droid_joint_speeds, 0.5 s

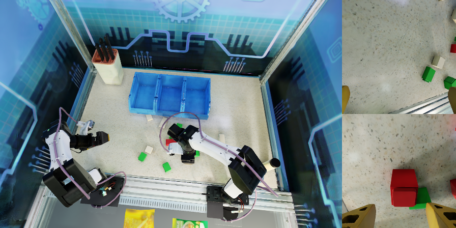R joints 52 95 64 -64 3 -38, 165 -108 69, -3 -11 -99, 100 0 -3, 53. L joints 41 70 46 -73 37 29, 180 329 119, 32 -52 -80, 13 -81 57, 96. Camera -84 -30 980, 46 3 -89, 9 -100 1

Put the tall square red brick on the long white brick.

[0.00, 0.07, -0.16, 0.19, 0.00, -0.01, 0.45, 0.00, 0.00, 0.00, 0.00, 0.00, 0.00, 0.01]
